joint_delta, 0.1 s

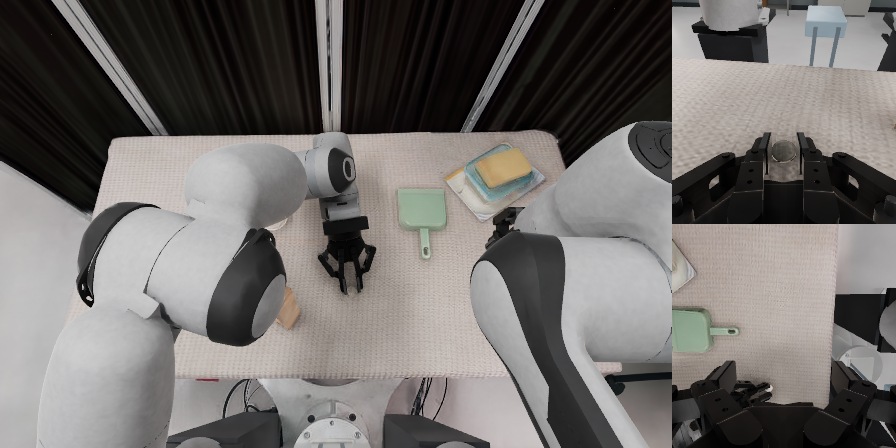R joints 1 -41 -1 -153 0 111 45, 325 -250 312, -1 1 -100, -100 -1 1, 85. L joints -18 52 -6 -92 -25 89 113, 377 -44 19, -86 -15 -49, -18 98 0, 22. Camera 175 -12 873, 38 1 -93, 2 -100 0

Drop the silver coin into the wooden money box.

L497501500500499507499478
